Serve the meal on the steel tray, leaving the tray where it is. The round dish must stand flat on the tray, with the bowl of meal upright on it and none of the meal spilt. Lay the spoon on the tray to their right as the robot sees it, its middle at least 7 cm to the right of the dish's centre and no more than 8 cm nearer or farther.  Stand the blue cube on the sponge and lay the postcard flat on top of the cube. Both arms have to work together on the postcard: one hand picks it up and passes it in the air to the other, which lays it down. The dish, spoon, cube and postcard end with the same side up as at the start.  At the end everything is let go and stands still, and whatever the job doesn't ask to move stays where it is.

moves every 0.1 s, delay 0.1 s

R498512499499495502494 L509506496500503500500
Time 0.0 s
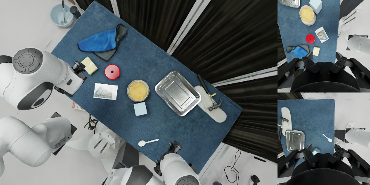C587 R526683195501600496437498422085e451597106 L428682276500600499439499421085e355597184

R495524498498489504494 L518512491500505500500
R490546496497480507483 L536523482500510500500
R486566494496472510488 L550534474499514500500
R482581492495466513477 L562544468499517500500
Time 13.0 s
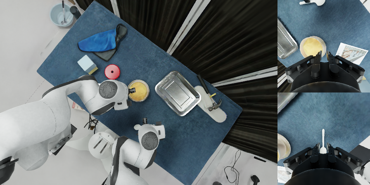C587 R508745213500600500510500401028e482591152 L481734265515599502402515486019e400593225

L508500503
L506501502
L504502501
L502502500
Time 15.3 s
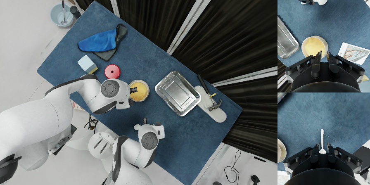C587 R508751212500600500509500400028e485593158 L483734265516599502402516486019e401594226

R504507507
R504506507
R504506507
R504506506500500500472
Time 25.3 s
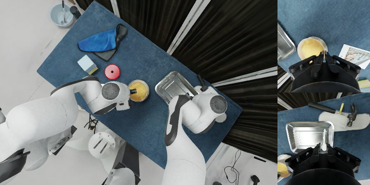C587 R571733250499600501568501426021e506606173 L483741264516599503402516486004e406596228

R502499501 L503504501
R502499501 L502491501
R502499502 L501479500
R502499502 L499466500
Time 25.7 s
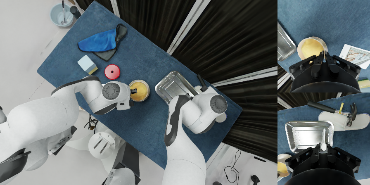C587 R571733250500600500568500427021e506606173 L484740264516599503402516486004e405595228

R501500502 L499454499
L498457499
L496465498
L495476497
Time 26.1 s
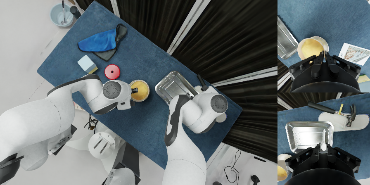C587 R571732250500600500568500427021e506606173 L485733265516599503402516486004e402594226

L494484496
L493488496
L493488496
L494488496
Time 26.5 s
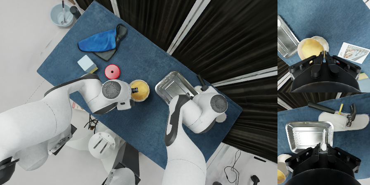C587 R571732250500600500568500426021e506607173 L485731265515599503402516486004e399593224

L495490497
L496494497
L497498498
hold
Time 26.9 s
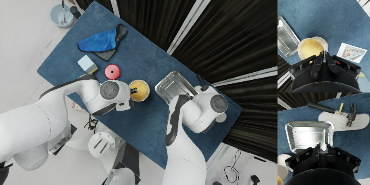C587 R571733250500600500568500426021e507607173 L484728264516599503402516485004e397592222

L500502501
L501502502
L502502502
L502502502
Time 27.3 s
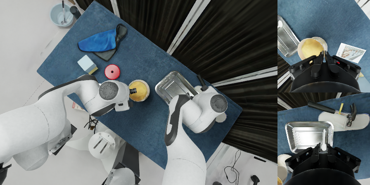C587 R571733250500600500568500426021e507607174 L483729264516599503402516485004e397592222

L503502501
L503502501
L503502501
L503502501
R489501500502499502500 L508494508
R478503501505498505500 L513485515
R456505502509496510500 L521472526499499500496
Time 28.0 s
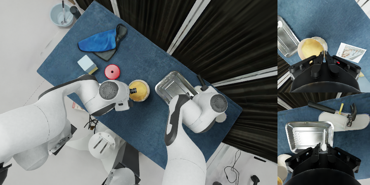C587 R570733251499600500568501427021e507607173 L484728265516599503402516486004e397592222

R439507500513494514500 L526462534499498501496
R425507498516492516500 L529456540
R418504494518491517500 L530453543500498501496
R415502492519491517500 L529453544500498501496
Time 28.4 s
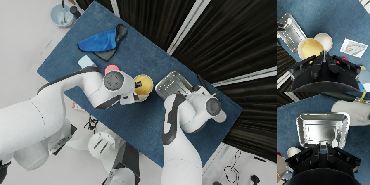C587 R548737255479597514569525433021e506605171 L493714275517599502403517483004e397592223

R415501490520491517500 L528455544
R421505490518491514500 L525463540501498502496
R427509490517492512500 L522469536501498503496
R445515492512494507500 L514482526501499503496
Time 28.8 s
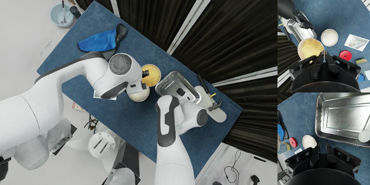C587 R523740256459587527567549444021e505603168 L500702285518598502403518482004e398593225

R460519494509496504500 L507492517501499503496
R480516495505498500500 L502499511501499503496
R493512495504499499500 L499501508502499503496
R500507494503500498500 L497500507502499503496
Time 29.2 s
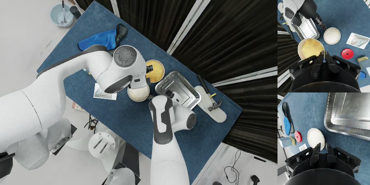C587 R515743256456585530567553448021e506603169 L502701286518598501403518481004e399593227

R503504494503500498500 L497499508502499503496
R503502494502501498500 L498498506501499502496
R502502495502500498500 L500499504
R501502494
